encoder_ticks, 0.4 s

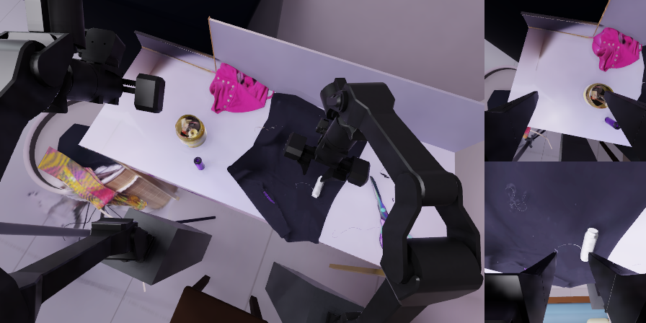R joints 24 124 97 -79 -7 25, 311 -90 50, -29 0 -96, -4 -100 1, 40. L joints 19 71 68 -57 4 8, 288 336 202, 49 9 -87, 18 -98 0, 86. Camera 99 20 627, 30 11 -95, 37 -93 0
2319,3458,3155,1154,1972,2338,40,2265,2858,2817,1400,2098,2136,86

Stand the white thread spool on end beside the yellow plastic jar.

2261,3486,3179,1099,1949,2316,40,2265,2858,2817,1400,2098,2136,86
